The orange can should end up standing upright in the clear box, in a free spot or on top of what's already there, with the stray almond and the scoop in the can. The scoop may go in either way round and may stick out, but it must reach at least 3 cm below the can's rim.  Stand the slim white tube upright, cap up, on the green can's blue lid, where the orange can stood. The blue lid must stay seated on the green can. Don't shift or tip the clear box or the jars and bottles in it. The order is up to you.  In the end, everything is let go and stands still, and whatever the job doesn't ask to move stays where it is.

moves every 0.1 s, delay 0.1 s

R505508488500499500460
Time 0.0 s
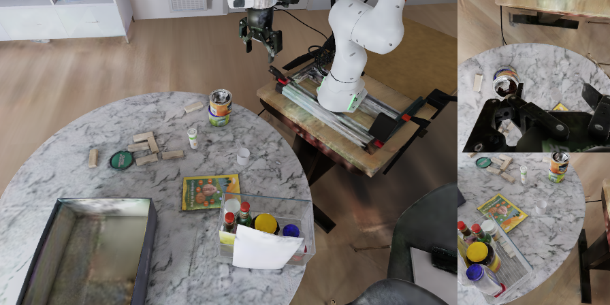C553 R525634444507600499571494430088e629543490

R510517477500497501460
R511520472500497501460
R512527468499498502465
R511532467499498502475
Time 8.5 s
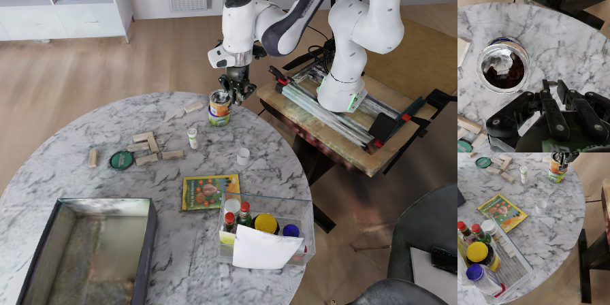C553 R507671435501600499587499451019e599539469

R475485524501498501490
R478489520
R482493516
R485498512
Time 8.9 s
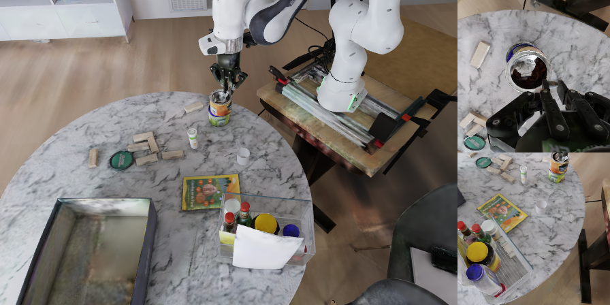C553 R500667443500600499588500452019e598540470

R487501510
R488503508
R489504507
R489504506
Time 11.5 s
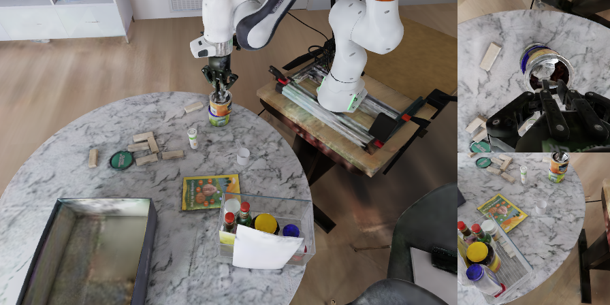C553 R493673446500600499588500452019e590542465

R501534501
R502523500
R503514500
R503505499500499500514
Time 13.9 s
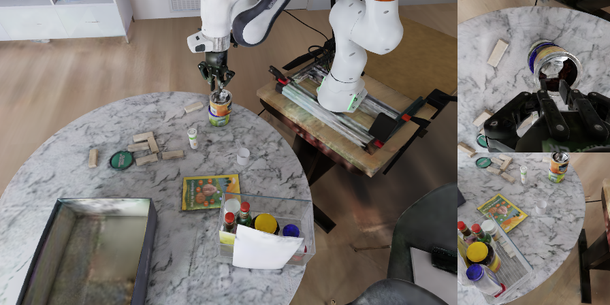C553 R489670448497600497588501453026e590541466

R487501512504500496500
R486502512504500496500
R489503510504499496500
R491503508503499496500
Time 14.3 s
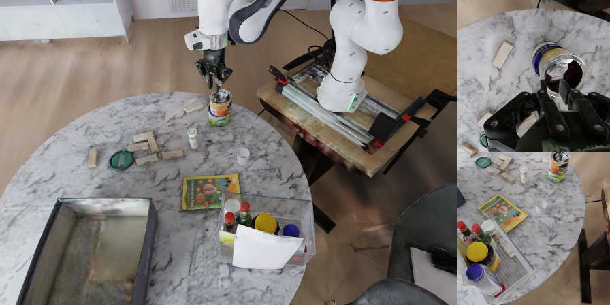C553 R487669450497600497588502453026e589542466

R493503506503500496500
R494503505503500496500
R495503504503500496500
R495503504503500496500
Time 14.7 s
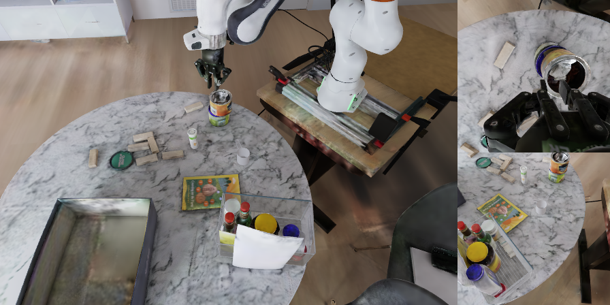C553 R486670451497600498588501453026e588542466

R495502504503500497500
R495502502
R497501501
hold
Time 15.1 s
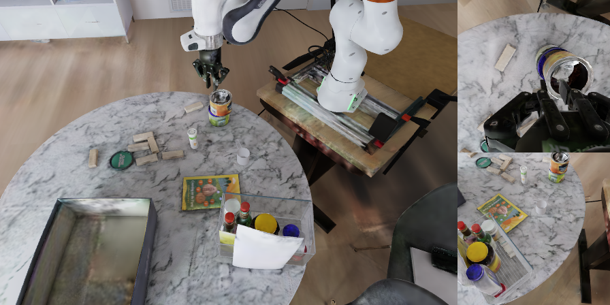C553 R485670452500600499588500453026e586543464

hold
R502499500
R502499500
R502499500
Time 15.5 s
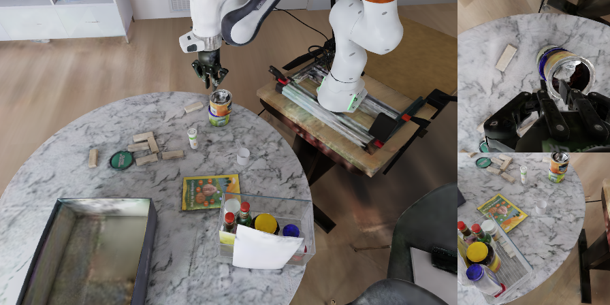C553 R485670452500600501589500454026e585543464

R502499500
R502499499
R502499499
R502499499
R502499499
R502499499
R502499500
R502499500
R503500500
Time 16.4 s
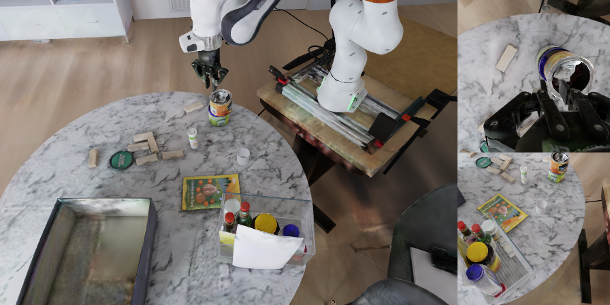C553 R484670452500600501588500453026e586543464

R503500500
R502500500
hold
hold
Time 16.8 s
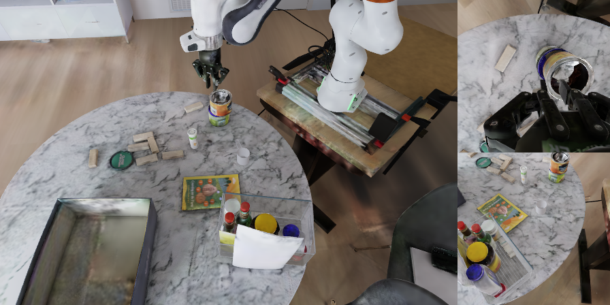C553 R485670452500600500588500453026e586543464

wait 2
R499511500
R498521500
R497528500
R494532499
R493531498
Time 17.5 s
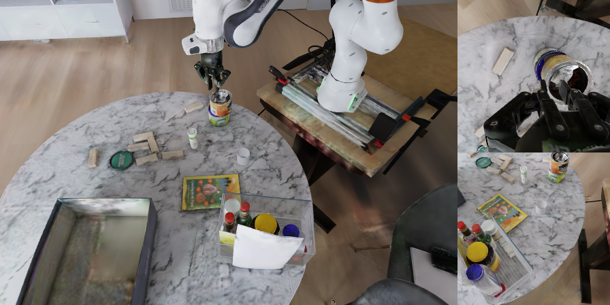C553 R487673453501600501588499453026e585543463

R492527497
R492520497
R491513497498498502500
R492508497498498502500
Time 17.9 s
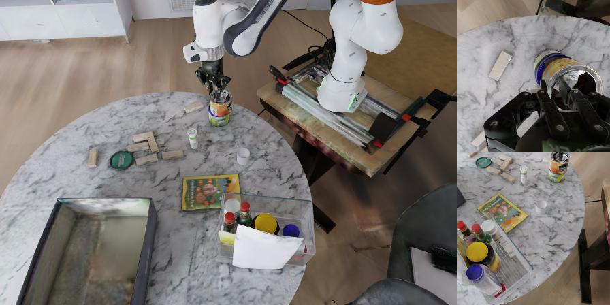C553 R487679453502600502587500451026e582545461

R492506497498498502500
R492506497498498502474
R492506497498498501474
R494506499498498501478
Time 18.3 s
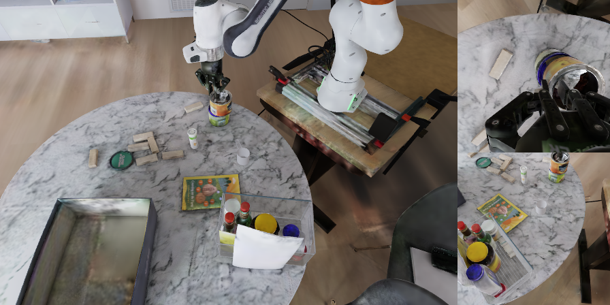C553 R486680452501600501588500452017e581545461

R495505500499499500488
R496505501500499500490
R497504501500500500490
R497504501501500500490
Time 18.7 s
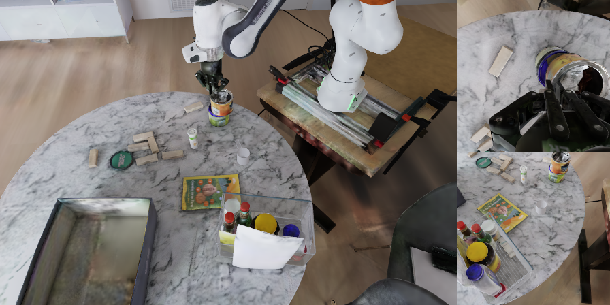C553 R486680452500600499588500453010e581545461

R497504501
R497504501
R497504501
R497504501
R499493498
R501483495
R508478483
R516474472
R523471464
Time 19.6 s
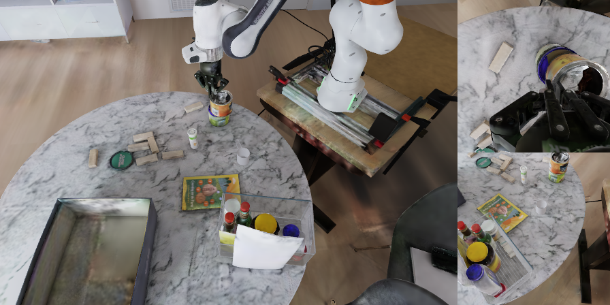C553 R485679449499600499589501454010e581545460

R530472460501501498490
R534475460
R536477462
R531480474
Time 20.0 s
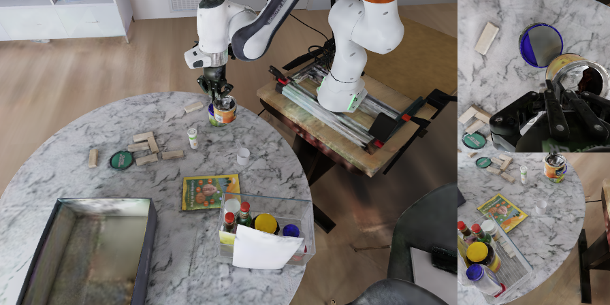C553 R490674436499600499590500456010e586543461

R531481474502502499490
R531482473
R533482469502501499490
R529483475
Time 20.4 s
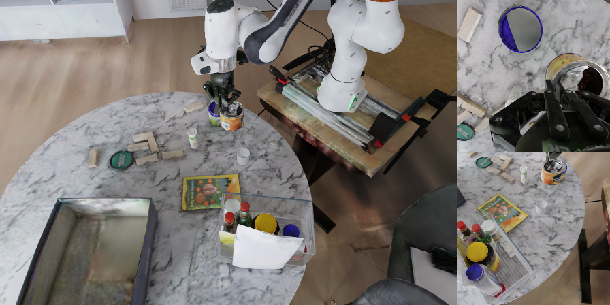C553 R496672425499600498590500456010e590542461

R529483475502502498490
R529483474502502498490
R530483470502502499490
R527484476503502499490
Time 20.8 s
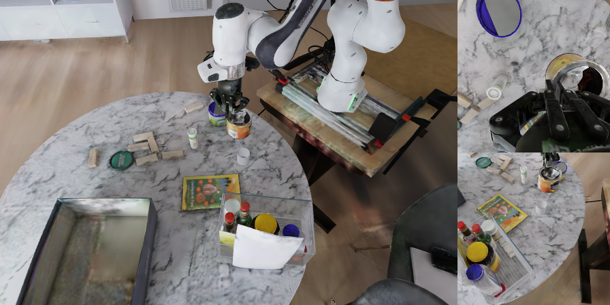C553 R502670414499600498590500457010e592541461

R527484475503502499490
R527484474503502499490
R528483470503502499490
R523484476503502499490
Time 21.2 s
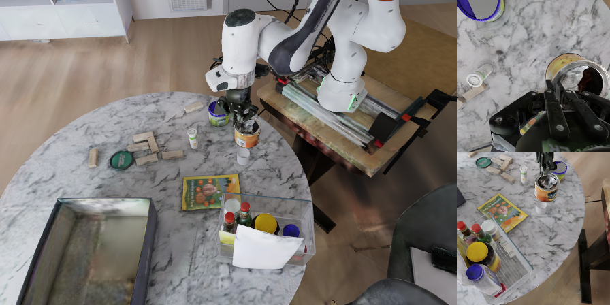C553 R508669403499600497591499458010e594541460

R522483474503502499490
R521483473503503499490
R523483468504503499490
R519484474504503499490
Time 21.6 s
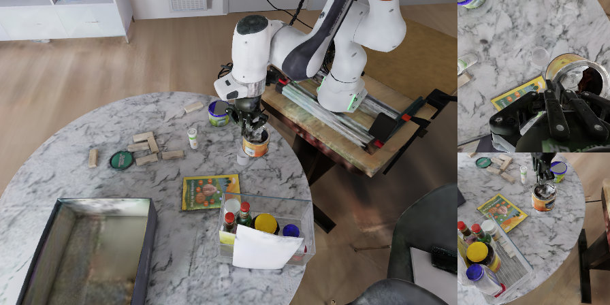C553 R515667393500600497591499459010e595541458

R518485472504502500490
R517487470504502500490
R518488466504502500490
R515490473504502500490
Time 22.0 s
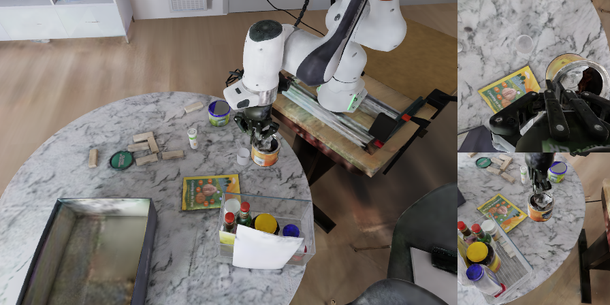C553 R521665382500600496592499460010e596541456

R514490471504503500490
R514490469505503499490
R516490465505503499490
R513491471505502500490
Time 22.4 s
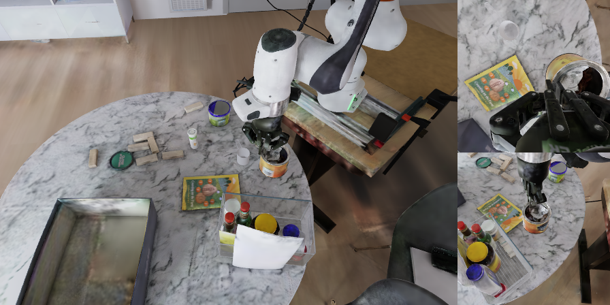C553 R526664371500600496592498460010e596542453

R512491469505502500490
R512491468505502500490
R513491463505503500490
R510491470505503501490
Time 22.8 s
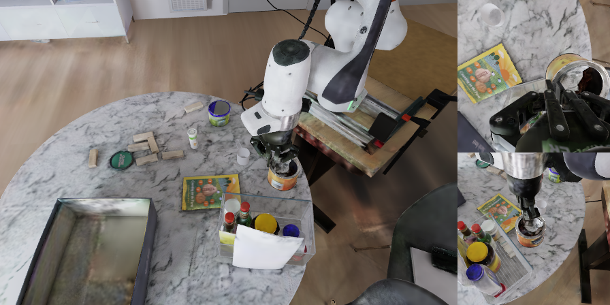C553 R532663360501600496592498461010e594544448

R509492469505503501490
R508493468505502501490
R507493467505502501490
R506493469505502501490
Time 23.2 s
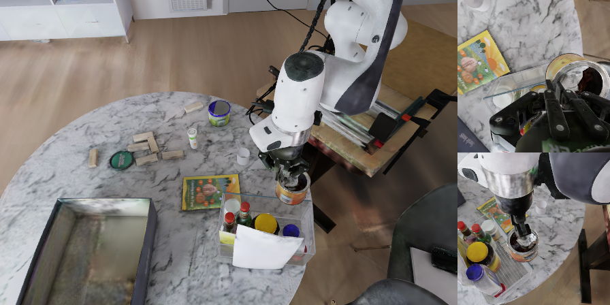C553 R536663349501600496592497462010e593546443

R502493481505503502490
R498494485505503502490
R495495488505503502490
R494494489505503502490
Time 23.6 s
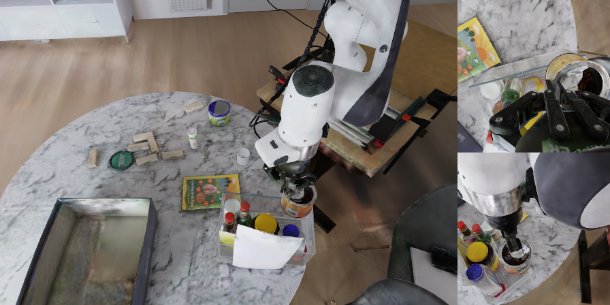C553 R538664341502600496593497462010e591548438

R494494490505503502490
R495494492505503502490
R496494493505503502490
R496494494505503502490
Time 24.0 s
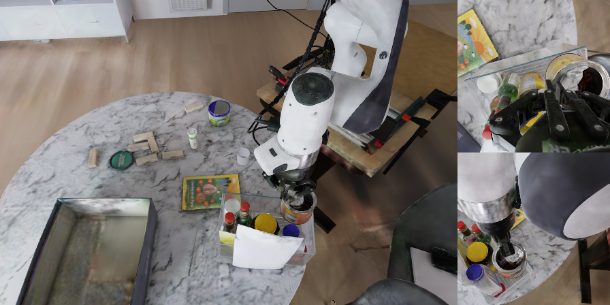C553 R537665337502600496593497462010e590550435

R496494494505503502490
R496493495505503502490
R496492498505503502490
R496492501505503502490
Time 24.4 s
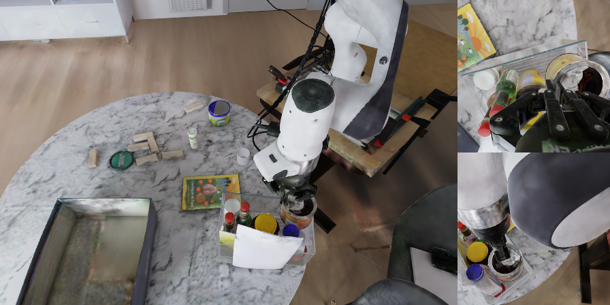C553 R537665334502600496593497462010e589551433

R497491504505503502490
R497491505505503502490
R497491505505503502490
R497491505504503502490
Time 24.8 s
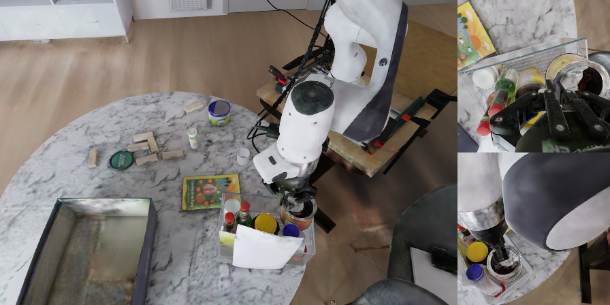C553 R537665333502600497593497462010e588552432

R498492504504502501490
R499495504503502501490
R499497503
R499499502
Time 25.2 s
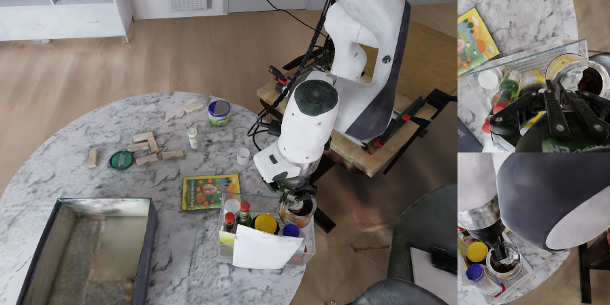C553 R536663334500600500592500460010e588552432

hold
hold
hold
hold
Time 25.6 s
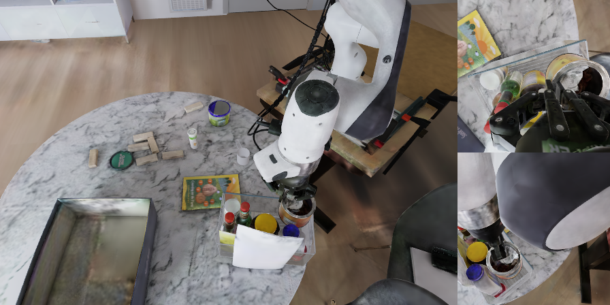C553 R536663334500600501592500460010e588552432

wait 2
R500514499499499500490
R500527499
R499539498
R499546497
R498547497
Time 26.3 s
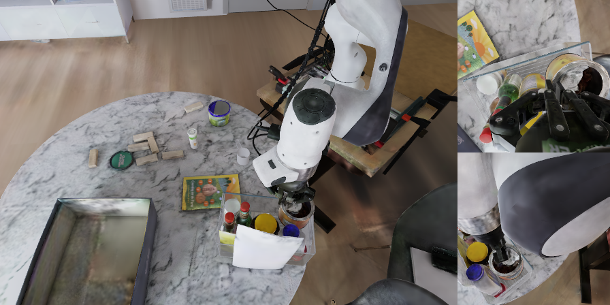C553 R537669334501600502592500460010e587554430

R498546497
R498544498498498501490
R498540498498498501490
R498530498497498501490
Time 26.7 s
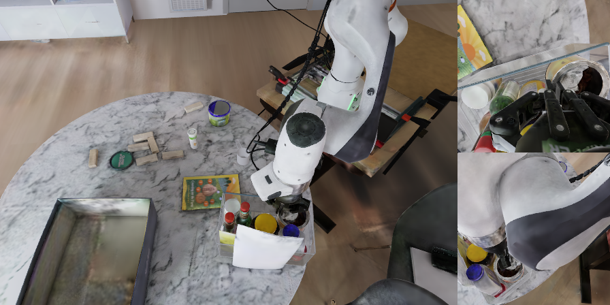C553 R537682334501600503592500460010e584558425

R498526497497499501490
R498522498497499502490
R498520498497499502490
R499516498497499501490
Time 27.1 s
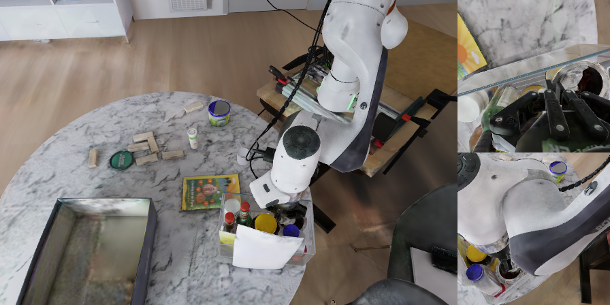C553 R536690334501600503592500460010e583561422

R499514498497499501490
R499512499497499501490
R499512498497499501490
R499511498497499501490
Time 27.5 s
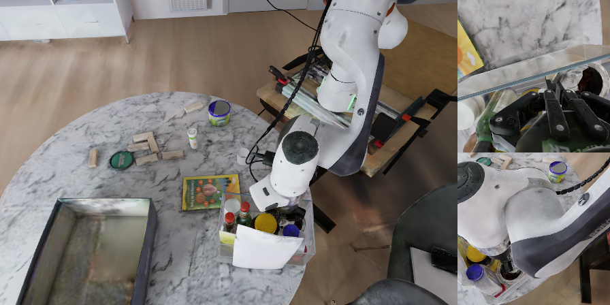C553 R536693334501600503592500460010e582563421

R499512498497499501490
R498512498497499501490
R498510498497499501490
R498507498497499501490
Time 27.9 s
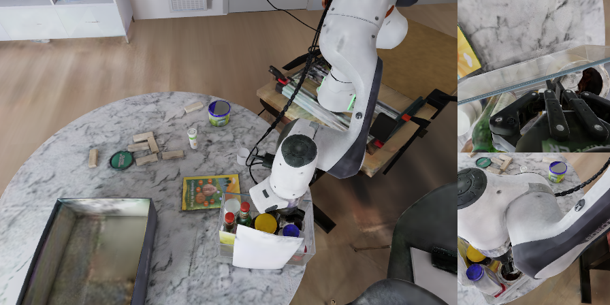C553 R537696334501600503592500460010e581564420

R498505498497499501490
R498503498497499501490
R499503500
R500502501
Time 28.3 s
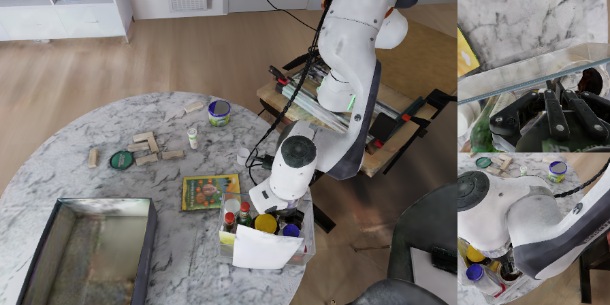C553 R536697333501600501592500460010e581564420

R500501502
R501501503
R501501503
R501501503
R501501503
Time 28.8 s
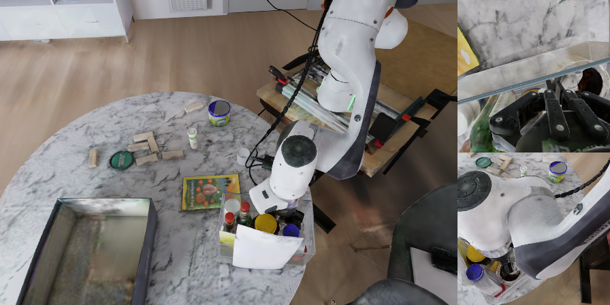C553 R536697333500600500592500461010e581564420

R501501503
R501501503
R501501503
R501501503
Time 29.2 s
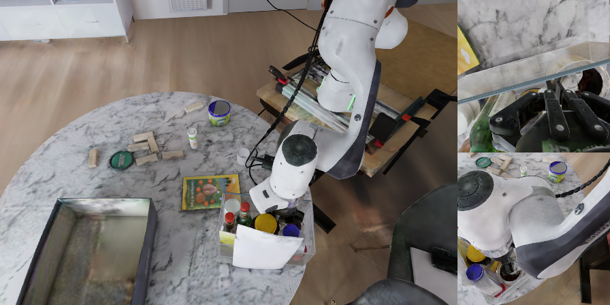C553 R536697333500600500592500461010e581564420

R501502502
R501501502
R501501501
R501501501
R501501501500500500515
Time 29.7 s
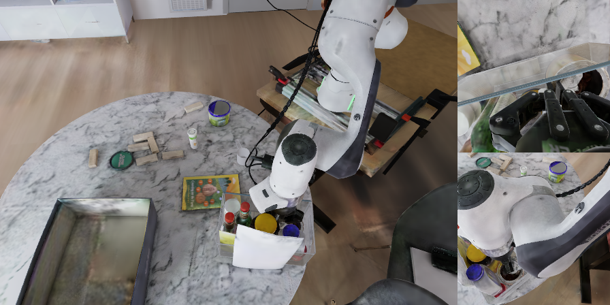C553 R536697334500600500592500461010e581564420

R501501501500500500515
R501501501500500500515
R500499497500500500505
R499496494
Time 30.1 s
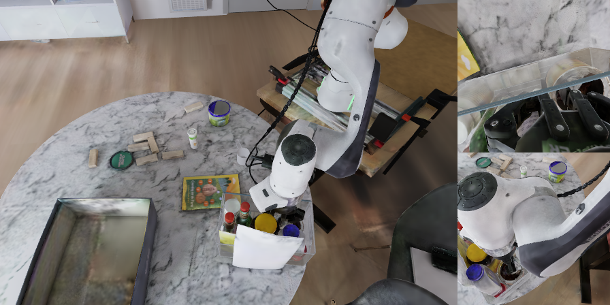C553 R536699335500600501592500461025e581564420

R499496494
R499496494
R499496494
R500497495
R500498497
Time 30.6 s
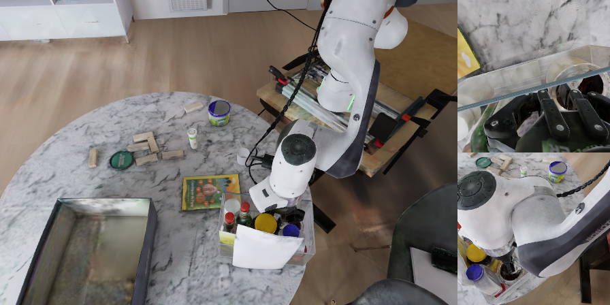C553 R536698334500600500592500461025e581564420

hold
R501483501
R501466501
R502445503
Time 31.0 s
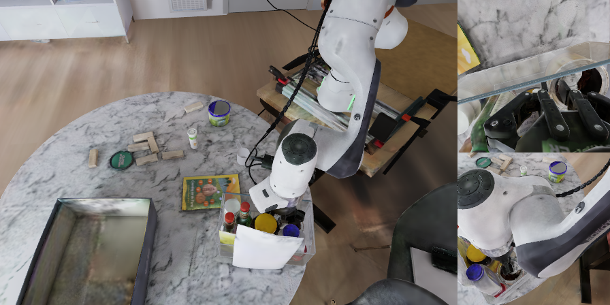C553 R536696333500600499592500461025e582563421

R502430504
R499436512
R495448518501501499500
R486471530501502499500
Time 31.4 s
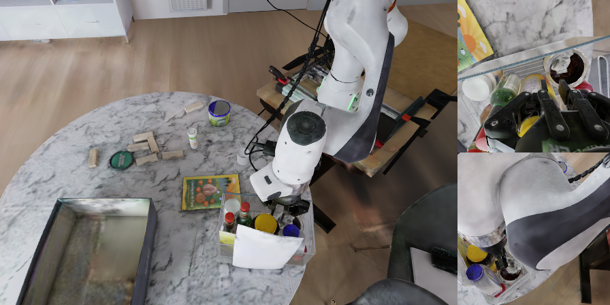C553 R534678332499600499592501461025e585557426

R479488539501502498500
R474498547502503498500
R482501538502502498500
R484501538501502498535
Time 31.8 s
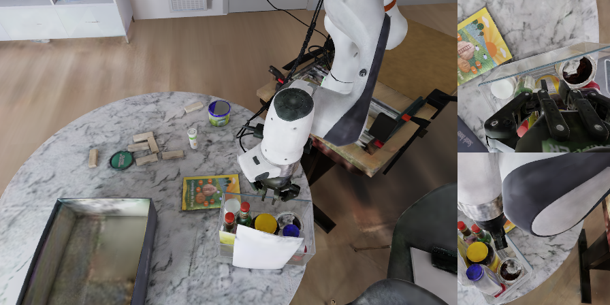C553 R527673340499600500591501460025e585554432

R484501538500502498535
R480501542500502498531
R483501535500502499521
R482501536499502499512
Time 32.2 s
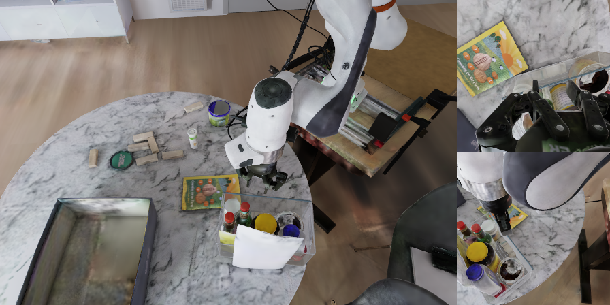C553 R520673350500600501591501458053e584552435

R481502536
R478503539499502500500
R482503532
R481504533498502500500
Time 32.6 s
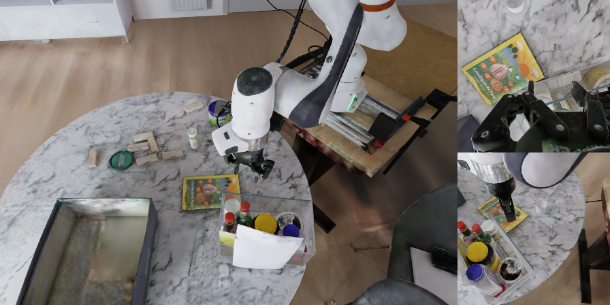C553 R513674360500600502590501456060e582552437

R480504534498502500500
R476505538498503500500
R481504531498502500500
R480504532498502501500
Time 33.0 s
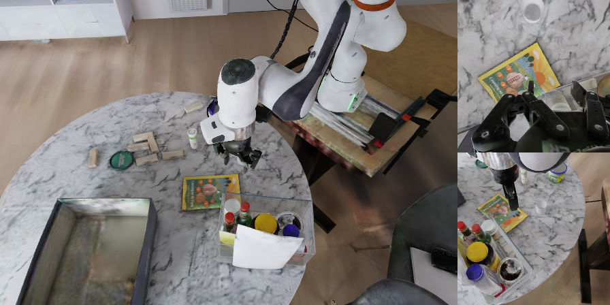C553 R505675369501600502589500455060e581551439

R479504532498502501500
R476505536498502501500
R482504530498502500500
R480505531498502500500
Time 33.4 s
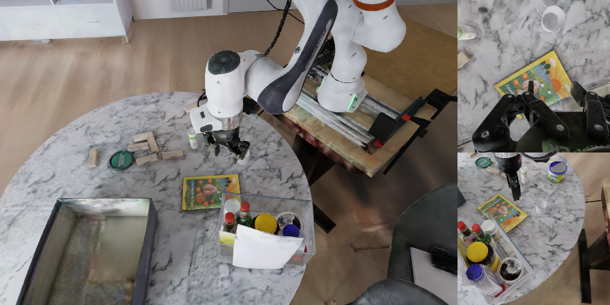C553 R498676378500600502588501453060e579551441

R479506532498502500500
R475508536498502501500
R479508529498502501500
R478509529498502501500
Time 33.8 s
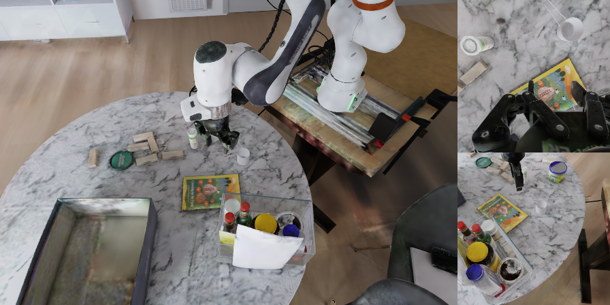C553 R491677388501600502587500451060e577551444

R476510530498502500500
R472511534498503500500
R476510527
R473510528
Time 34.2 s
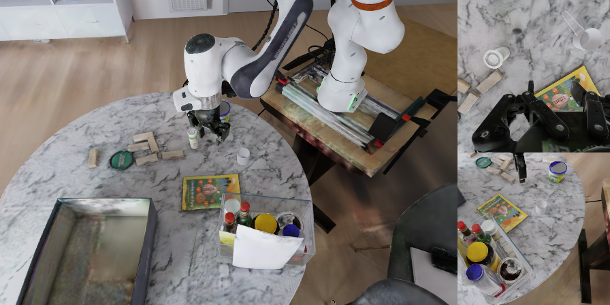C553 R485678397501600501586500450060e575552445

R471509526499502501500
R470509526
R471509524
R474508521499502501500
